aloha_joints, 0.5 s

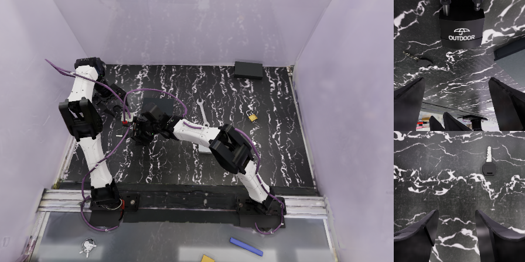R joints 57 126 97 -7 -29 -17, 254 228 100, -3 85 -52, 100 2 -3, 46. L joints 10 136 128 -88 5 -40, 411 342 89, -8 -11 -99, 76 -65 1, 78. Camera -130 -46 929, 46 1 -89, 2 -100 0
[0.172, 2.368, 2.236, -1.528, 0.081, -0.690, 0.85, 1.000, 2.202, 1.693, -0.114, -0.504, -0.298, 0.50]

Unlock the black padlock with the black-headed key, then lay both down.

[0.172, 2.376, 2.241, -1.527, 0.082, -0.691, 0.85, 0.987, 2.109, 1.587, -0.068, -0.502, -0.309, 0.50]
